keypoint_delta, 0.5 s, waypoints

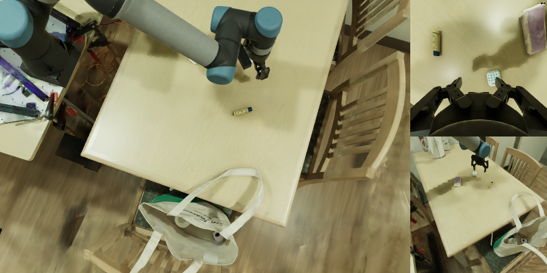R 171 1057 503, -1 100 1, -42 -1 91, 85. Camera 1119, 0 97 23, 100 0 0

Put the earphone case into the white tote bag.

R488501553522499506480500491
